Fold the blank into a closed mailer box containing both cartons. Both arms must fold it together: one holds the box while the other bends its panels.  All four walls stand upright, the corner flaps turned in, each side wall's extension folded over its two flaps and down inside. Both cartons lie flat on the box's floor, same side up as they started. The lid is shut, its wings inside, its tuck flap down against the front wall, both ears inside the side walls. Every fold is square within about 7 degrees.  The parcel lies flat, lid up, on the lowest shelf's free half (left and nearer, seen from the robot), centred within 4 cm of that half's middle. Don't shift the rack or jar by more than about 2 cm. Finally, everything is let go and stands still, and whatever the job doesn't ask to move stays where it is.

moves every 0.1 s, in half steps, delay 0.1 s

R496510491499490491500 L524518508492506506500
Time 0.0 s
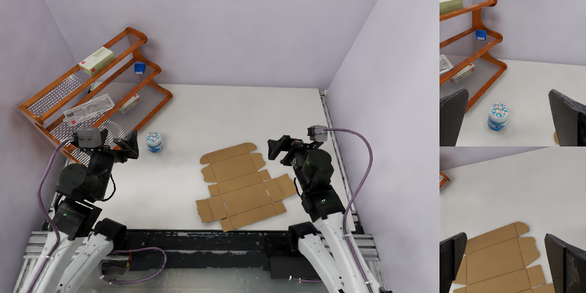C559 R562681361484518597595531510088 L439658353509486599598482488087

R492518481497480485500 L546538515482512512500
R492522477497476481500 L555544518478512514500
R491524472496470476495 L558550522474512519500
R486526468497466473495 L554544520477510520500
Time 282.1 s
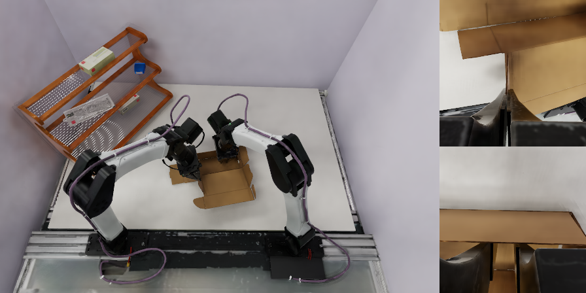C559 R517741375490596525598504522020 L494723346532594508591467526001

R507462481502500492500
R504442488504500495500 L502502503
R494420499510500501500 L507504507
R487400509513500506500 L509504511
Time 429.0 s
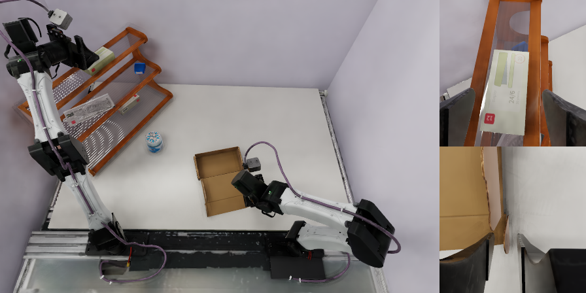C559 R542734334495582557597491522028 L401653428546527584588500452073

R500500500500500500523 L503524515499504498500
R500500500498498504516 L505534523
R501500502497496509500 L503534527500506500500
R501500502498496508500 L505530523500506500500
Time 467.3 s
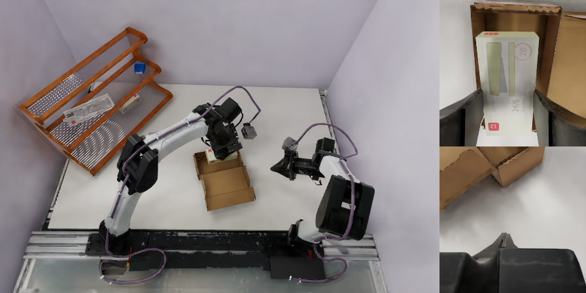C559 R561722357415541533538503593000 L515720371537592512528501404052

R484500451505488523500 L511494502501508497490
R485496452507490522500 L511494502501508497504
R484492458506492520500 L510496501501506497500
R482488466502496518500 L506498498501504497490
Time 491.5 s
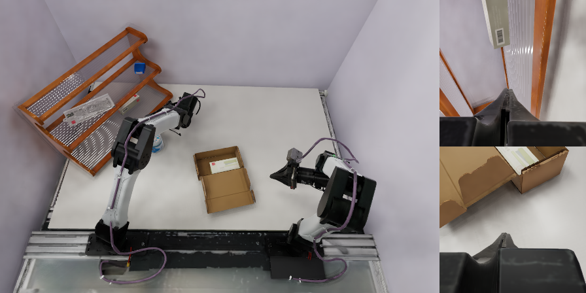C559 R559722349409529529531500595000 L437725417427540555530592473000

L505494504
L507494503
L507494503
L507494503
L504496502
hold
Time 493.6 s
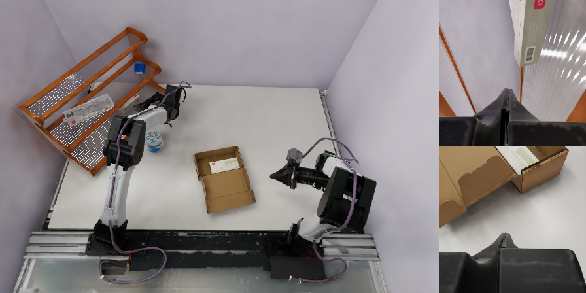C559 R559722349409529529531500595000 L423720426424533556528594482000

L478540507493502500500
L482540505493504500500
L481536508493504500500
L477534508494502499500
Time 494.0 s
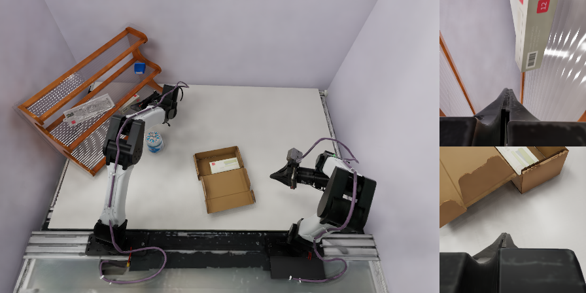C559 R559722349409529529531500595000 L421721427423532555527595482000

L475534509494502499500
L481536508494502499500
L487534506493504497500
L493532504495504496500
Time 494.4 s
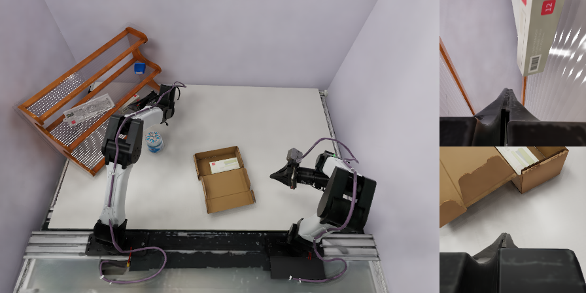C559 R559722349409529529531500595000 L418722428422531554526595482000

L495530503495504496500
L495528503495504496500
L495528503495504496500
L496528501496504498500
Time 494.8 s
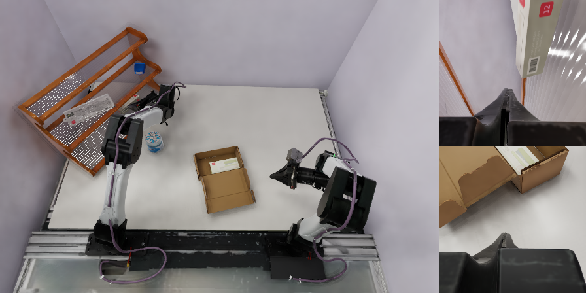C559 R559722349409529529531500595000 L418722429423532555526595482000

L497522499
L498516497
L502506499
hold
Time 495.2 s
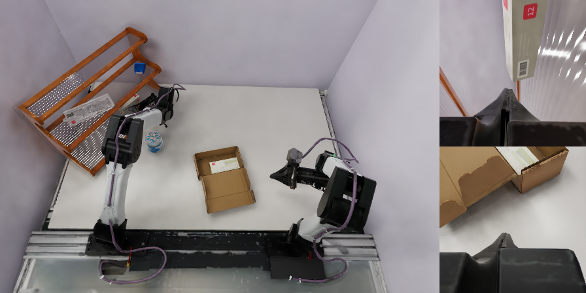C559 R559722349409529529531500595000 L417726429424534555527594479000

hold
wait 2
L493498500
L487496502
L481496503
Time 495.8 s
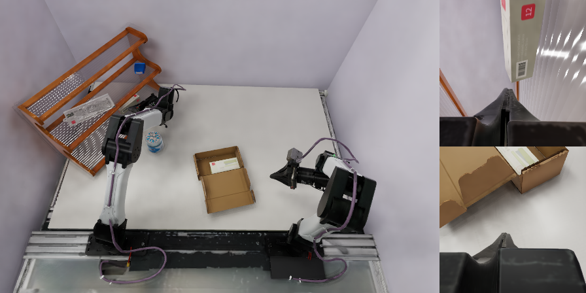C559 R559722349409529529531500595000 L417726429424534556527594479000

L476494507500498500500
L476494507
L477492508
L479492509503498501500
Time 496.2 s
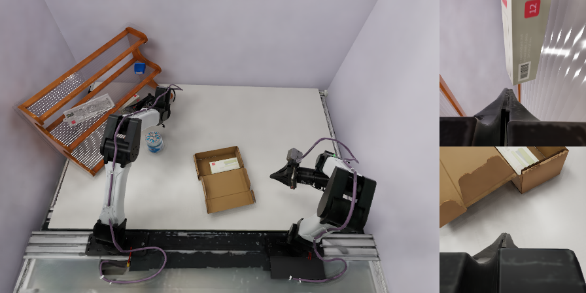C559 R559722349409529529531500595000 L413726429423534554526594479000

L481494510
L480496513
L481498515
L481500518
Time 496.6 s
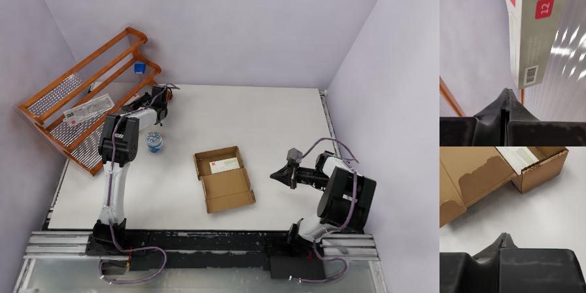C559 R559722349409529529531500595000 L410726430423533554526594479000

L480498520
L481496522
L483492525
L483488528
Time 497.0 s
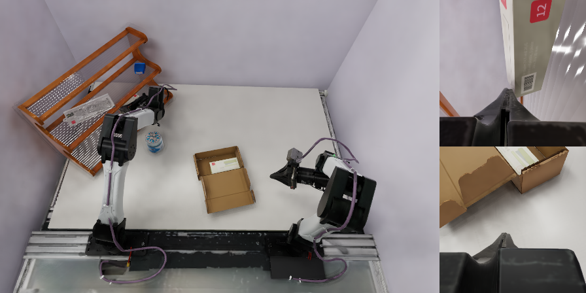C559 R559722349409529529531500595000 L407728430422534553526594477000

L486486529506502498500
L489486524506502498500
L494486521
L499486517
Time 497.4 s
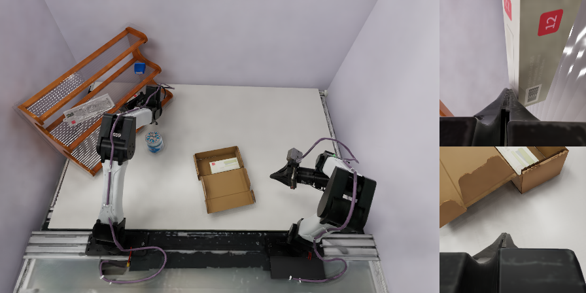C559 R559722349409529529531500595000 L405728432422534553526594478000

L501492516
L501498516
L501504516
L502508513
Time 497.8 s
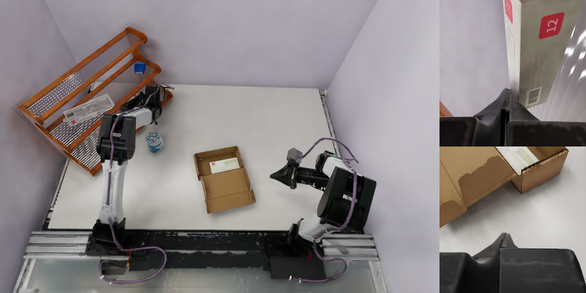C559 R559722349409529529531500595000 L404728432423534554526594478000

L501508512
L502508511
L501508509
L501508509
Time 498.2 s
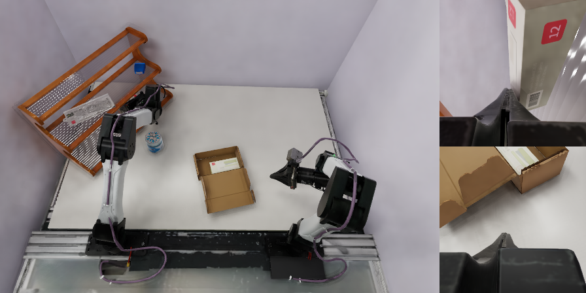C559 R559722349409529529531500595000 L404728433422533554526595480000

L501508509
L501508509
L502508506
L501508504
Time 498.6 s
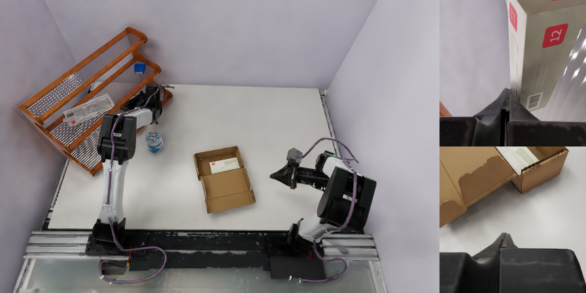C559 R559722349409529529531500595000 L404728433422532554525595480000

L501506502
L501506502
L503506501
L503506501
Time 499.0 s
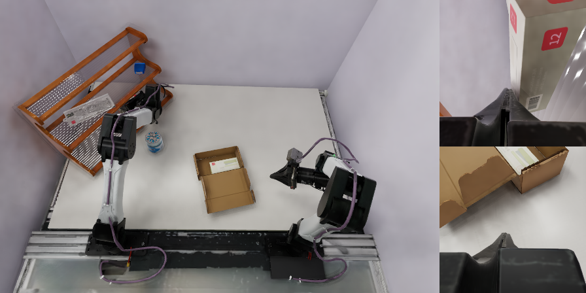C559 R559722349409529529531500595000 L404728434422532554526595481000

L503506501
L503506501
L503506501
L503506501
L502506499
L503506501
L503508498
L508512497
L512512492
L517512489
L522512486
L522512483
L519512482
L524512479
L528512477
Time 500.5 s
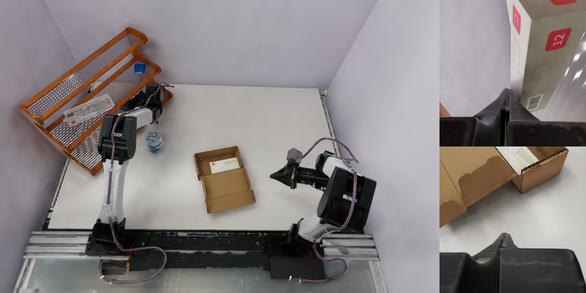C559 R559722349409529529531500595000 L404728434422532554526595482000

L527512475494502502500
L527512475494502502500
L525512476493502500500
L524512479493502500500
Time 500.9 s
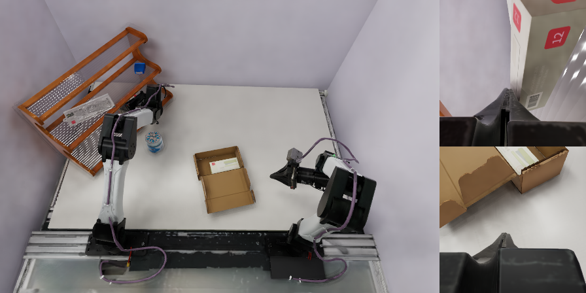C559 R559722349409529529531500595000 L405728433422531554526595484000

L523512480493502500500
L522512478491502501500
L521512481493502500500
L515512483493502500500
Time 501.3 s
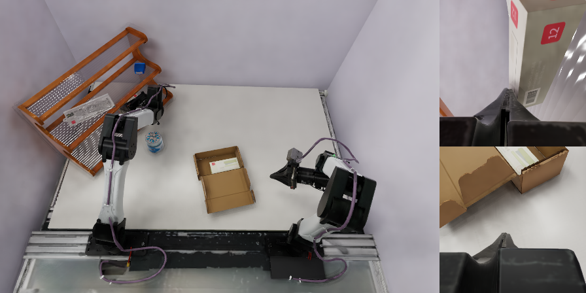C559 R559722349409529529531500595000 L406728433421531554526595484000

L513512484493502500500
L513512484493502500500
L512512485493502500500
L512512485493502500500
L512512485493502500500
L512512485493502500500
L512512485493502500500
L512512485493502500500
L512512485493502500500
L512512485493502500500
L504502492493502500500
L497492499493502500500
L496486501493502500500
L492482503493502500500
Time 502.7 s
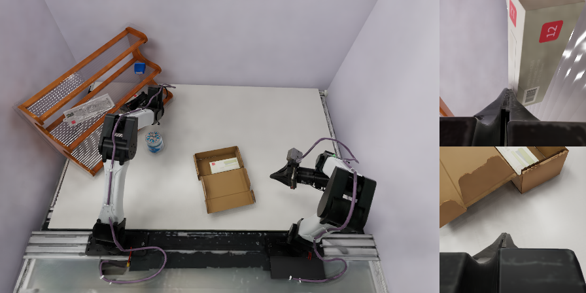C559 R559722349409529529531500595000 L406728433422531554526595483000

L486482507
L482482512
L479484519
L474484522
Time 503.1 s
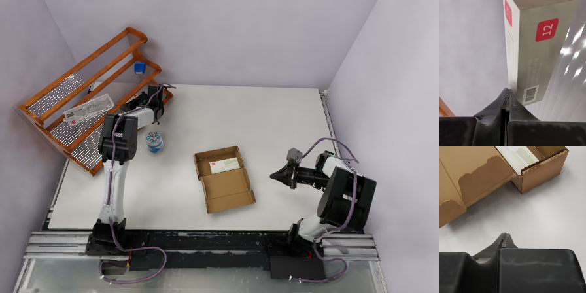C559 R559722349409529529531500595000 L406728433422533553526594479000

L468484524
L464484522
L468484517
L473486513502498506500
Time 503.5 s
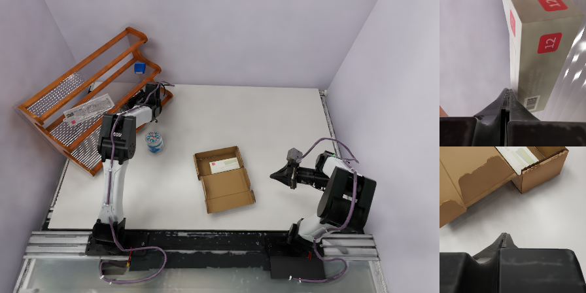C559 R559722349409529529531500595000 L405728435424535555528594479000

L478486507502498506500
L480488506499498503500
L480492506497498499500
L482494505495500496500
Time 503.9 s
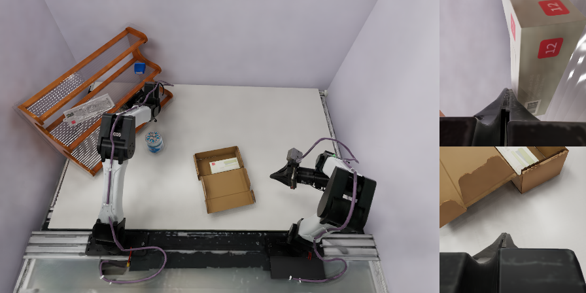C559 R559722349409529529531500595000 L404728436424536555528593478000

L482496505494500494500
L482500502493500493500
L484502501493500490500
L484506501493500490500
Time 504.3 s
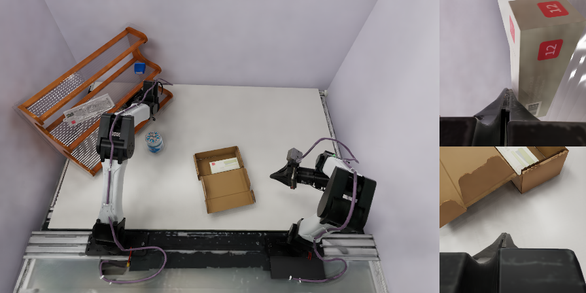C559 R559722349409529529531500595000 L403728436426540555531592475000

L486508500492502488500
L487508499493502493500
L487508499494500494500
L489506498495500496500
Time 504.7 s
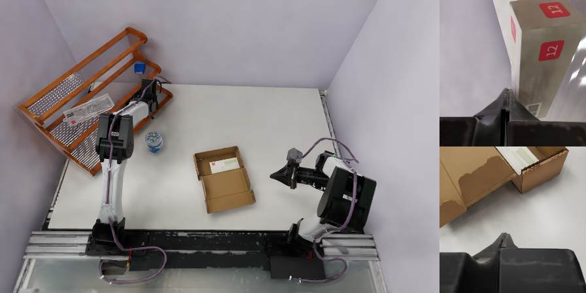C559 R559722349409529529531500595000 L403729437428543554534590473000

L489506498495500496500
L489506498
L489506498
L491506497
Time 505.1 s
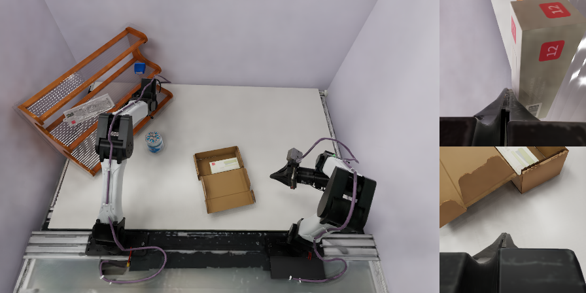C559 R559722349409529529531500595000 L403729437429544554535590473000

L492506496
L494504494
L494504494
L494504494
L495504496
L495504496
L495504496
L495504496
L495504496
L495504496
L495504496
L497498495
L497494495
L497488495
L497484495
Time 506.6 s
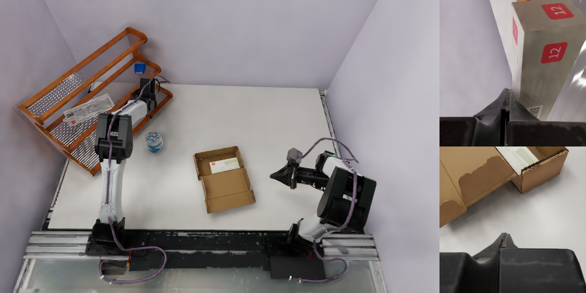C559 R559722349409529529531500595000 L402729437429545554536589472000

L497484495
L497484495
L497484495
L497484495
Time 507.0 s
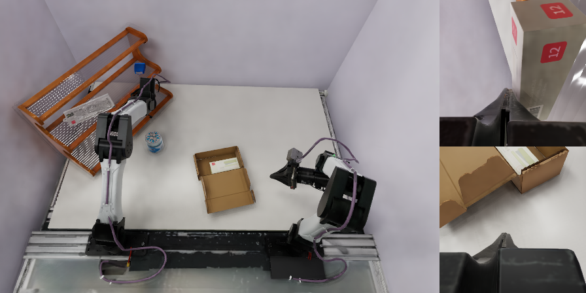C559 R559722349409529529531500595000 L402729437430546554536589471000

L497484495
L498484497
L498486497
L499486498
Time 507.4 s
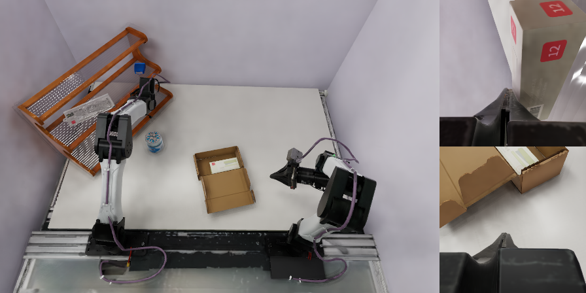C559 R559722349409529529531500595000 L402729437430547553536588470000

L498486501
L498486501
L499488503
L499488503
L499488503
L499488503
L499488503
L499490503
L499490503
L499490503
L499490503
L499490503
L501498502
L501508502
L506508501
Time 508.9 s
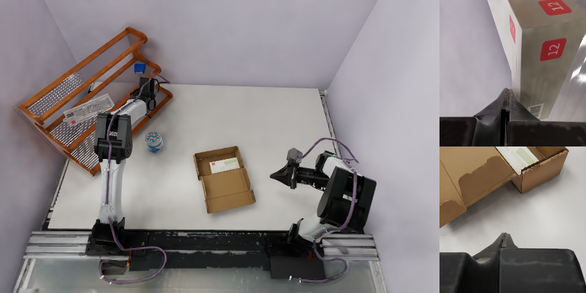C559 R559722349409529529531500595000 L402729436429547553536588470000

L509508499
L514508496
L517508493
L520508494
